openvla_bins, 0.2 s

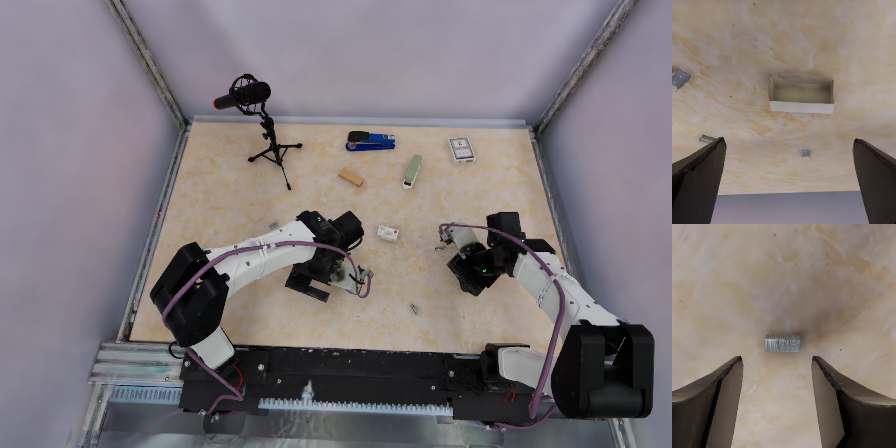R 334 139 906, -22 23 95, 72 -62 32, 49. L -80 108 886, -9 39 91, -35 85 -40, 89. Camera 913, -1 -46 -89

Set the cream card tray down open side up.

128 128 128 128 128 128 139 128 130 132 129 128 131 255
